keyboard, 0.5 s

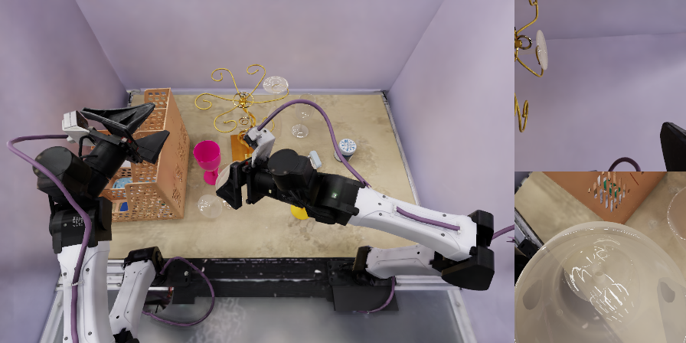R -59 559 274, -80 37 47, 60 45 66, 68. L -215 431 357, 39 -5 92, 1 -100 -5, 87. Camera 859, 0 88 48, 100 0 0

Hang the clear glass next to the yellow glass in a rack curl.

R> r33 w14 k7 e11 j15 x14
